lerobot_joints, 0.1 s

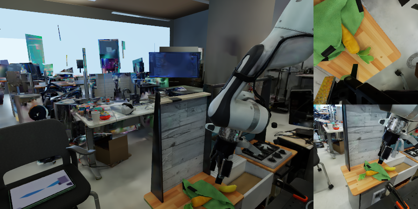R joints 4 24 5 -136 43 163 -85, 495 86 189, 6 25 -97, -81 58 10, 85. Camera 115 603 636, 81 -53 -25, -54 -84 0
{"j1.pos": 3.8, "j2.pos": 24.4, "j3.pos": 5.4, "j4.pos": -136.4, "j5.pos": 42.6, "j6.pos": 162.7, "j7.pos": -85.4, "grip.pos": 100}

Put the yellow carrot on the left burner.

{"j1.pos": -2.5, "j2.pos": 34.9, "j3.pos": 10.0, "j4.pos": -128.0, "j5.pos": 44.3, "j6.pos": 165.6, "j7.pos": -98.3, "grip.pos": 100}
